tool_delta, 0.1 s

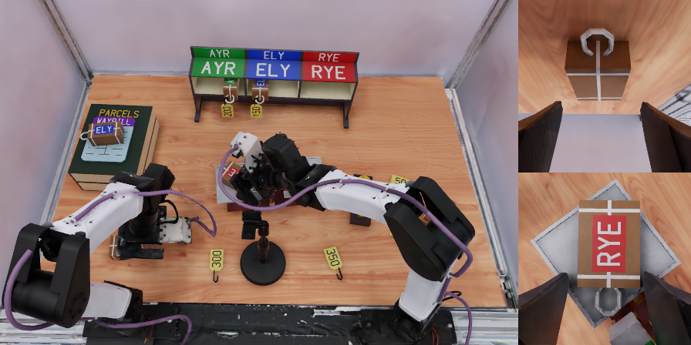R -30 869 477, -69 60 41, 51 0 86, 73. L -316 909 343, -27 96 -4, 8 -2 -100, 73. Camera 965, 0 86 50, 100 0 0

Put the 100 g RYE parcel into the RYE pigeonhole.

R508502505499503501501 L500500500500500500501
